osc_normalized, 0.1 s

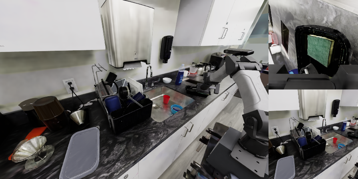R 399 -496 200, 33 -63 -70, -33 62 -71, 44. Camera 84 463 620, 75 -47 -47, -53 -84 -1

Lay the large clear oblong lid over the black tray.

[-0.014, 0.026, 0.051, 0.000, 0.000, 0.000, -0.19]
